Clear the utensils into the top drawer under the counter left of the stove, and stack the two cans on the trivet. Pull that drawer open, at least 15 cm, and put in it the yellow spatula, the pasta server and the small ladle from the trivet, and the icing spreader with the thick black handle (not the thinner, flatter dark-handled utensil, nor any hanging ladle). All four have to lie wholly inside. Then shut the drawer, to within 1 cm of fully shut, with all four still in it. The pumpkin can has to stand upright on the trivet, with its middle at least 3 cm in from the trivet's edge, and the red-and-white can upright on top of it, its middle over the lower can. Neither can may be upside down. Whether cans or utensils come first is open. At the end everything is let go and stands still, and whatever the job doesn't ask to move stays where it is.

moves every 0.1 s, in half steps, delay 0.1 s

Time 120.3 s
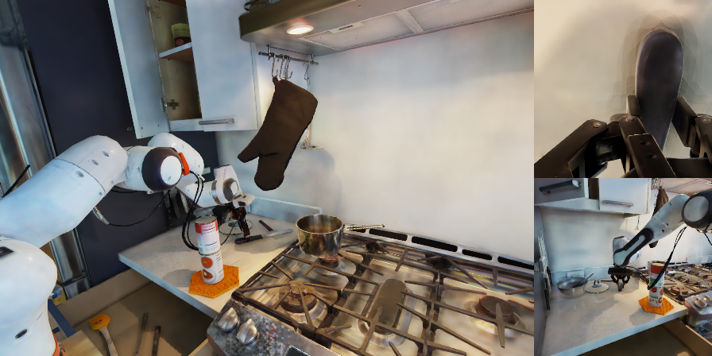C514 R468639516520598507469500595031e418528408

R466396430
R468416435
R473440443
R477462455
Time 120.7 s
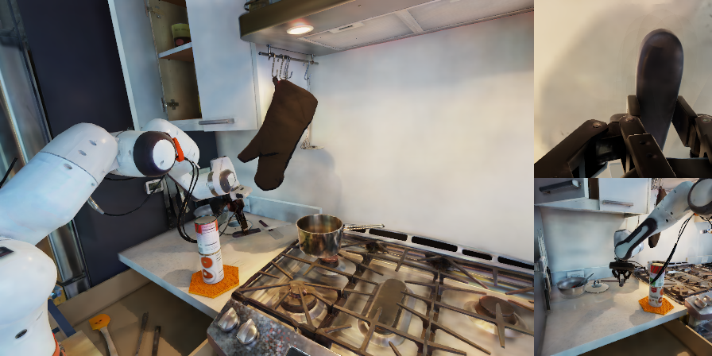C514 R467629513520598507468499595031e417519405

R481476464
R485480470
R486478476
R488478477
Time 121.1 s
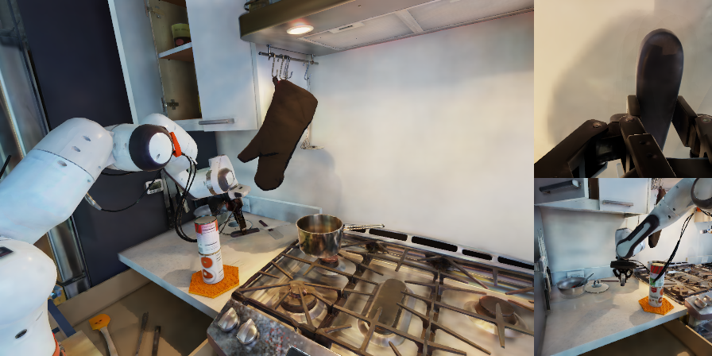C514 R466627511520598507468499595031e417515403

R487484479
R488494481
R491504488
R496510495
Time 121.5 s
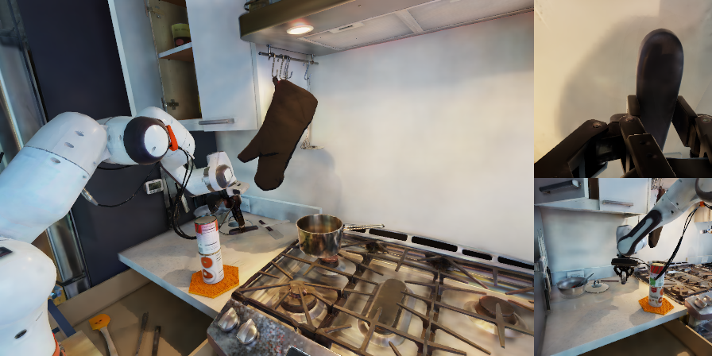C514 R465624508519598507468499595031e416511401

R500510500
R504506505
R505504507
R504502509
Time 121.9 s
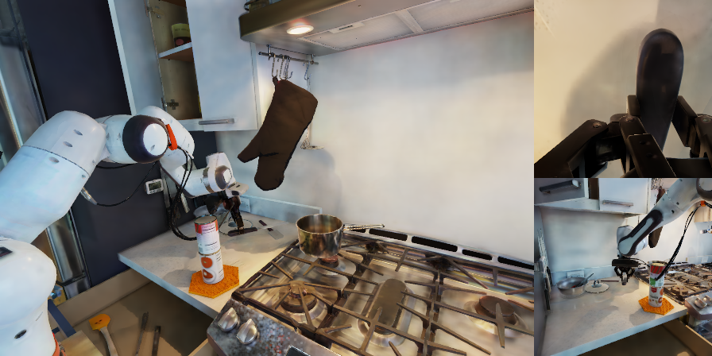C514 R464625507519598507469500595031e416510401

R502502508
R502502508
R502502508
R505502507
R505502507
R503504506
R502504504
R501504503
hold
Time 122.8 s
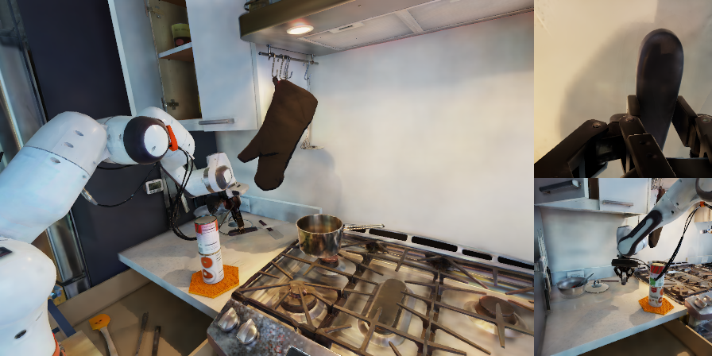C514 R464625508519598507469499595030e416511401

hold
hold
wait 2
R473502487
R448506475
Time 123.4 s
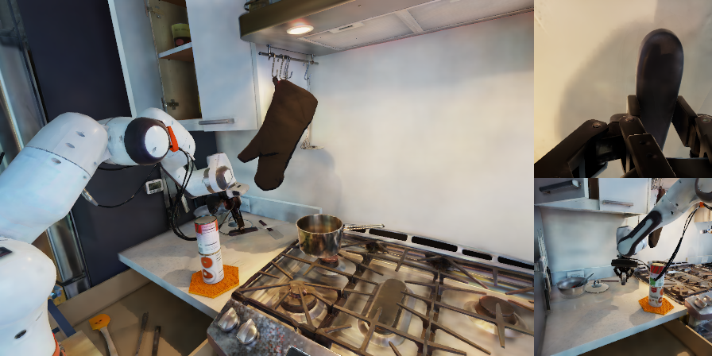C514 R464625508519598507469499595030e416511401

R403510456
R368512436
R344508418
R336502404
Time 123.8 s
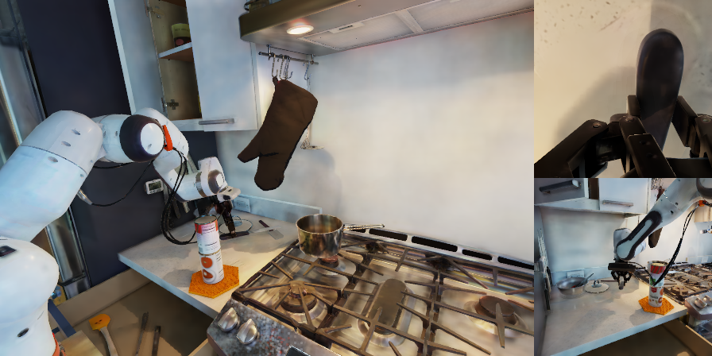C514 R451629507518598507469499595030e412508401

R336496392
R342492386
R363484385500494496490
R381478386500488496490
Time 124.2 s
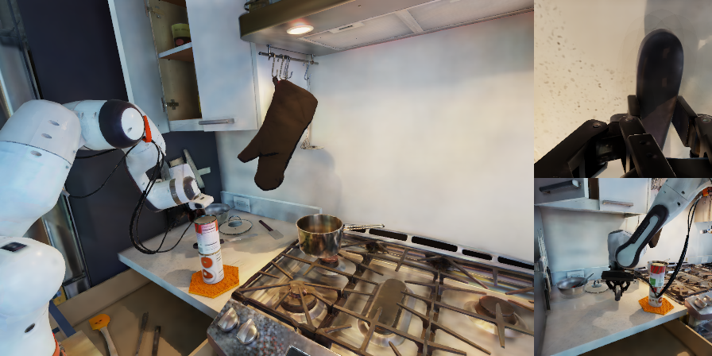C514 R425632497517598506468500595030e402500398

R407472393504468498490
R424468399504448500490
R436464399503434502490
R437460397502426504490
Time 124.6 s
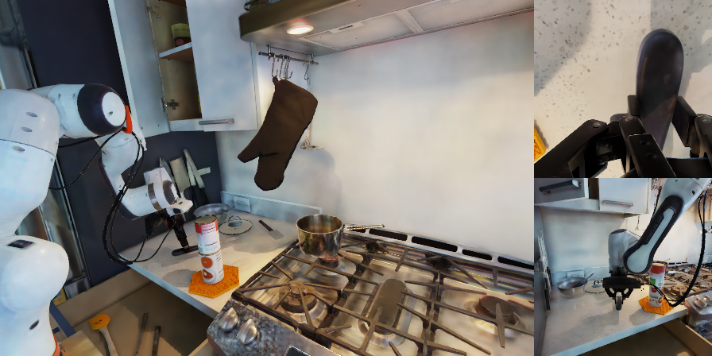C514 R408631487516598510453499588030e396492391

R437456397502422504490
R437452397504420505490
R439452398504418505490
R439452398504418505490
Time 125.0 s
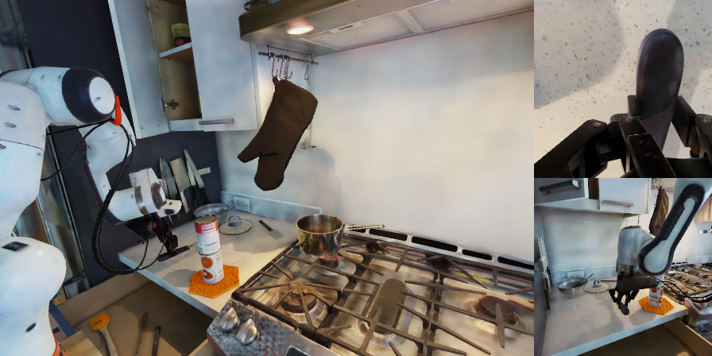C514 R397628477508598515424496565030e397485383

R439454398504420505490
R440454399504420505490
R442458400505420503490
R444460401505420503490
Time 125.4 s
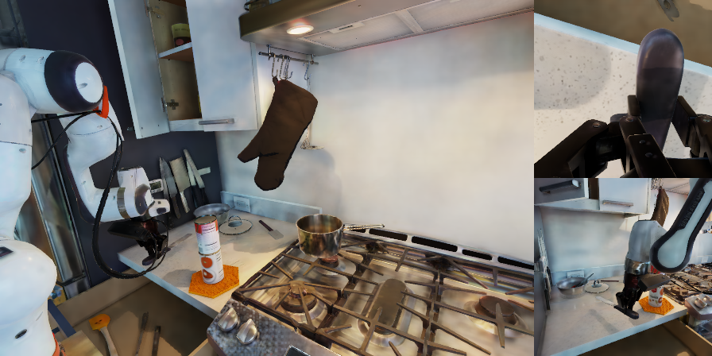C514 R385623466496598517405491529030e396479374

R447468403506420501490
R449476404507420500490
R453492406506420497490
R453504409506420497490
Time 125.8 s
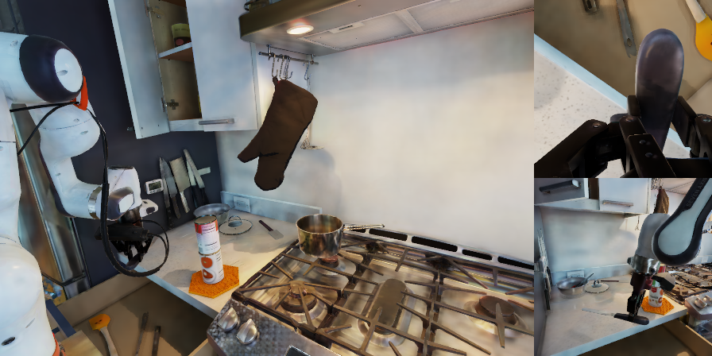C514 R373620455484598515402486489030e393475366

R456528415505436496490
R457548422505450496490
R463590440503470495490
R464628459505484496490
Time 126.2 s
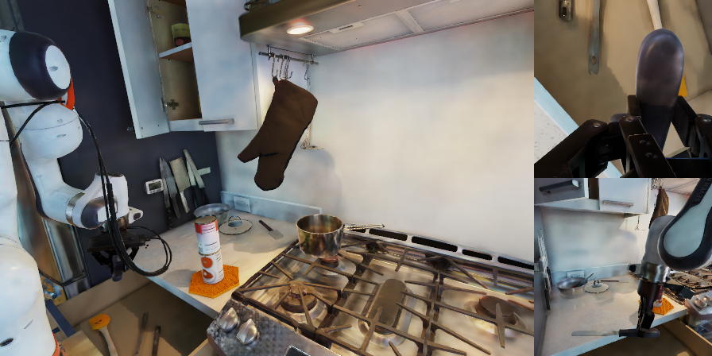C514 R363624444480597511410486459030e390475365

R471664479503492499490
R478688494
R490700510
R495702525
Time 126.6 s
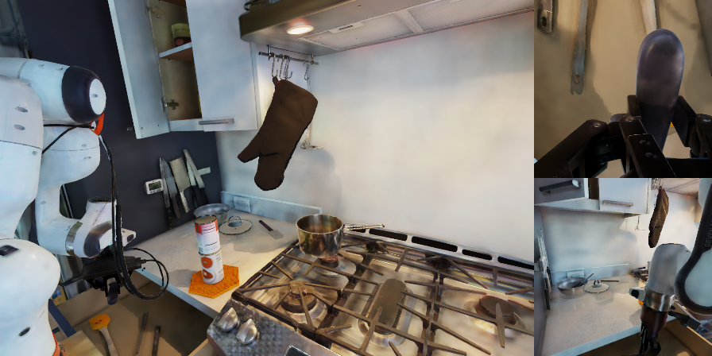C514 R358644439480597511412487453030e393486383

R499694534
R500686537
R503656532
R506630526505498496490
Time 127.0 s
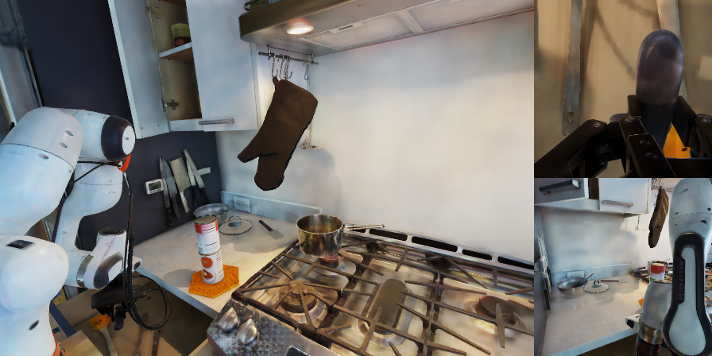C514 R356670442479597509412485456030e393507404

R507598520505496496490
R509576517505496496490
R509546512506496497490
R513524510506496497490
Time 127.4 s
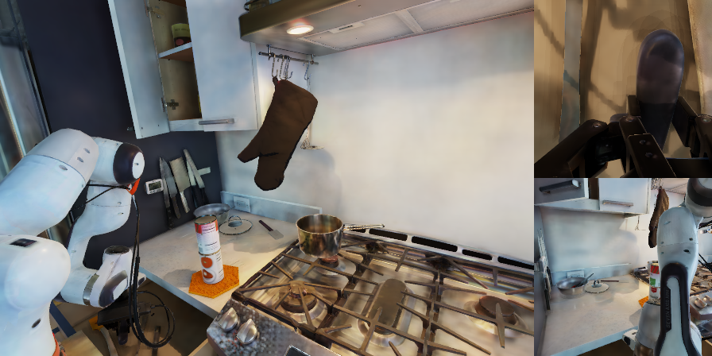C514 R355685444479597509411485456030e391522412

R515510506505496496490
R517502503505494496490
R515502502505494496490
R516502500503494495490
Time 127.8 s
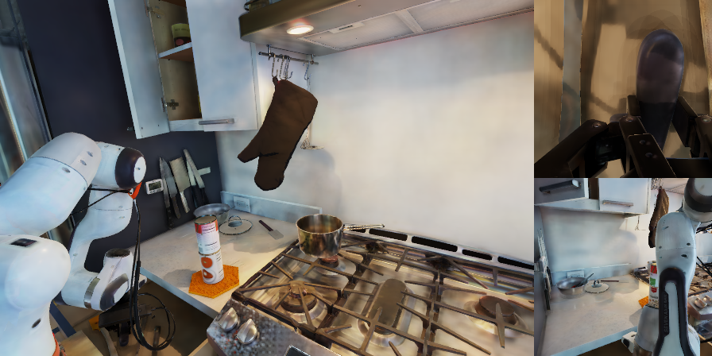C514 R355687445479597510411485456030e391525413

R514502499502496497490
R511502497
R511502497
R511502497
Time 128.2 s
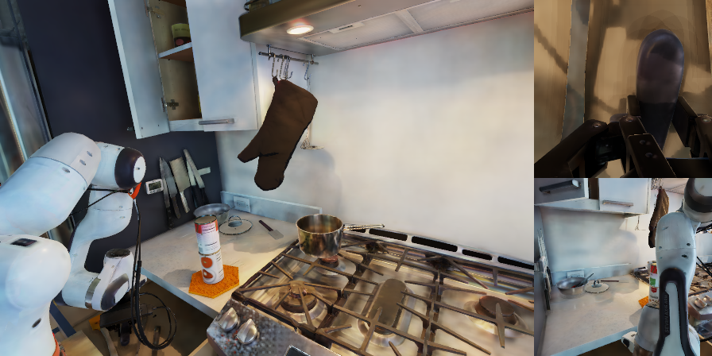C514 R355687445479597511412486455030e391525413

R512500495502498497515
R512500495502500497515
R510470494501500498515
R503438495500500500508
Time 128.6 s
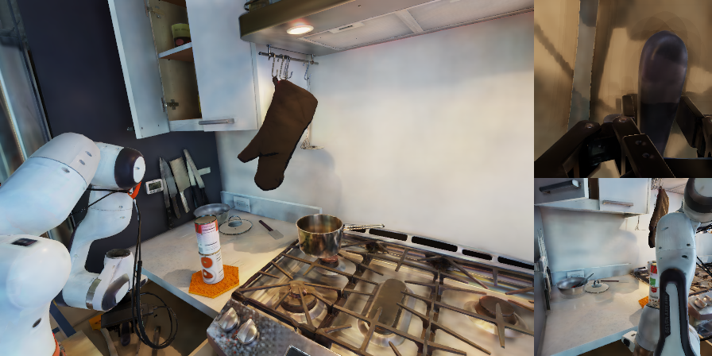C514 R357687445480597511412488454042e391524412

R491398488494500499495
R482362478487502499495
R459332458471508497490
R444310440461512496494
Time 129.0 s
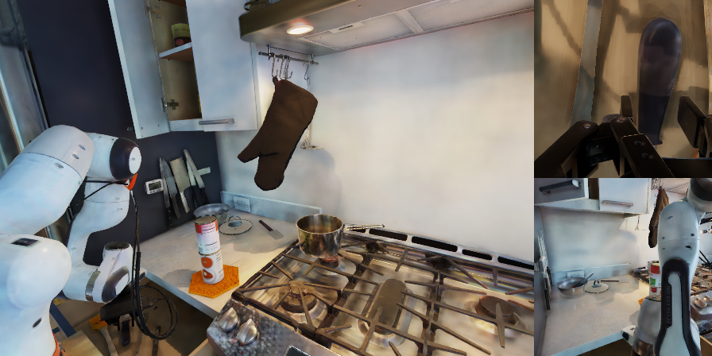C514 R356679446481598510412487454040e389516409

R427306422454514492484
R415308407452516491488
R411346394468502484487
R412384387483486477495
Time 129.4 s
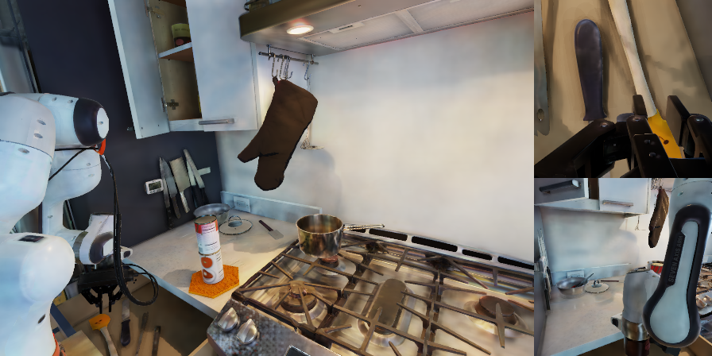C514 R345655439483598491410481460022e381495394

R415436380500464468490
R416472378510450462494
R417498383518442460491
R419510391523438460494
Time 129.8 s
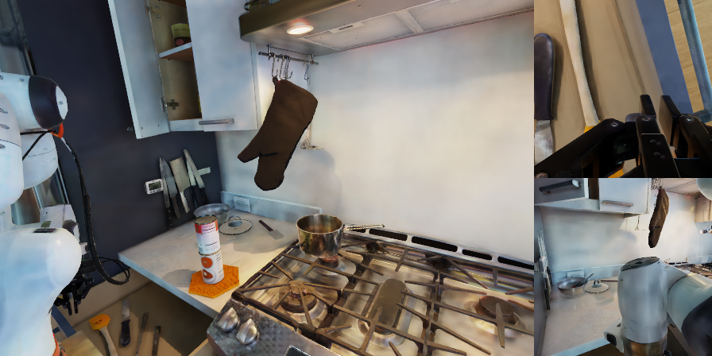C514 R330647425501599489418494443011e368486380

R419520408526444459489
R418528423527452458494
R433536459525478457495
R445540496525500457500
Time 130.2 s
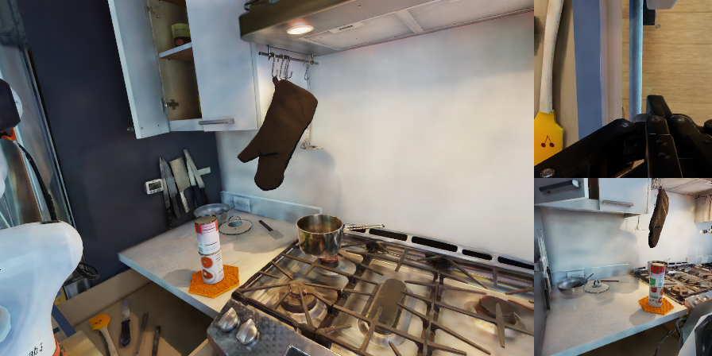C514 R317650409521598505440517421000e352487371

R466532520521510468500
R484522528514510480500
R498514524507508488500
R506504517504506493500
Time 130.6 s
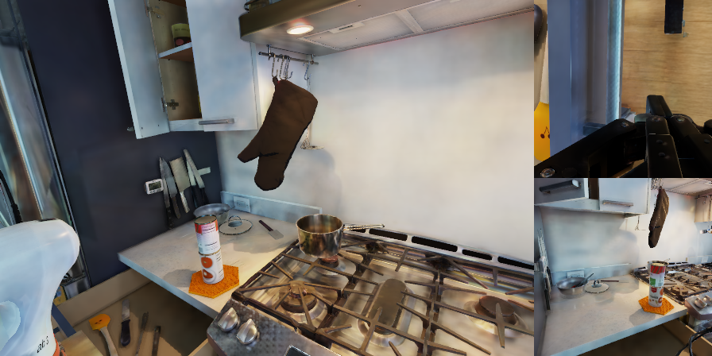C514 R311654408534593513444531424000e340493367

R506498510503504495500
R505496503502504497500
R503496499
hold
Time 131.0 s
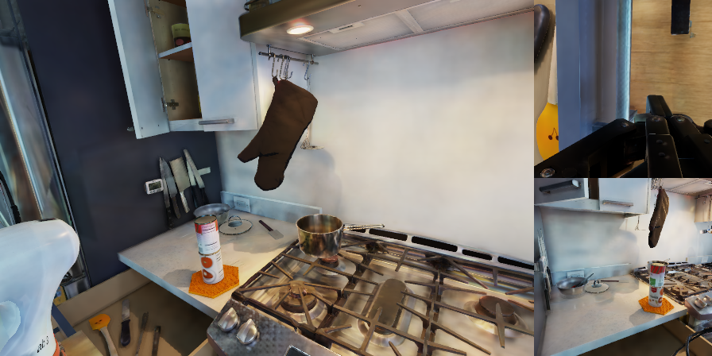C514 R311654410536592514443534425000e339494368

R499498497
R498498496
R498498496
R498500496
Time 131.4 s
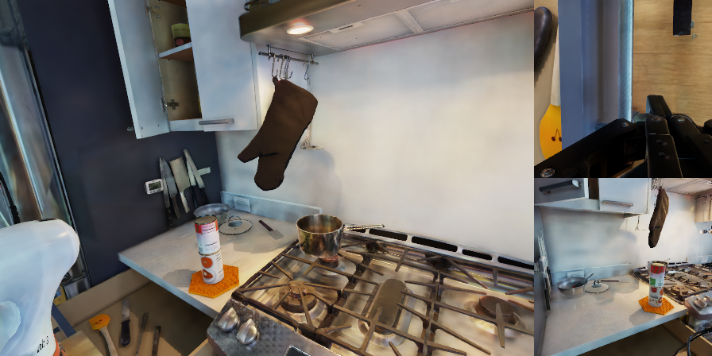C514 R311654410537592514443534426000e339494368

hold
hold
hold
hold
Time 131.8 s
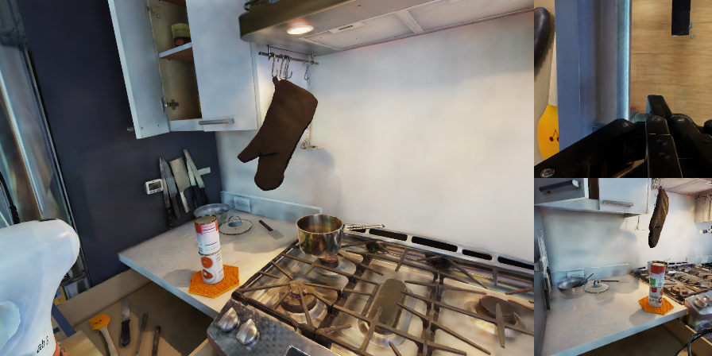C514 R311654410537592514443534425000e339494368

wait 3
R500514500
R500530500
R500550500
R500566500
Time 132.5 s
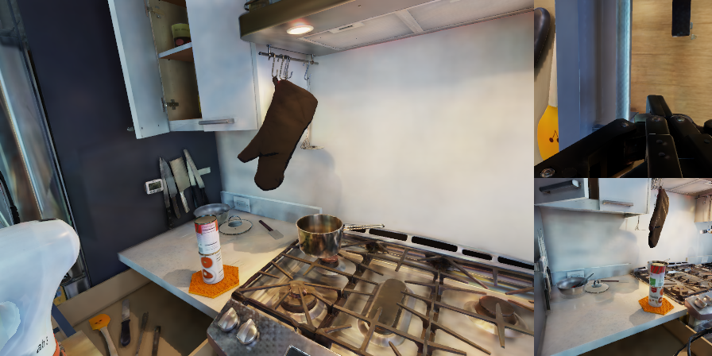C514 R312655410537592514443534425000e339495369

R499574506
R500574512
R506558522502500501500
R512542532
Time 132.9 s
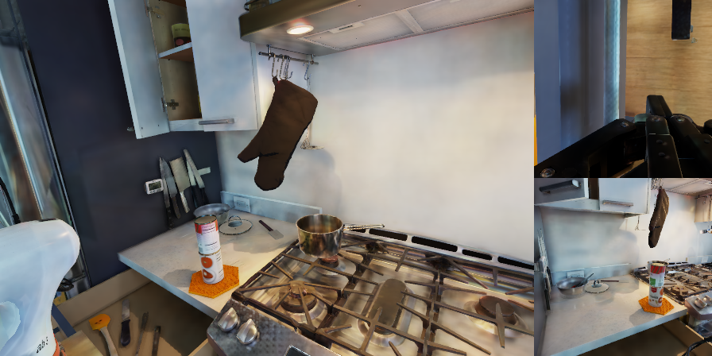C514 R313663409538591513443534425000e335500371

R515526538
R517516539505500503500
R524512546506500501500
R530512552507498500500
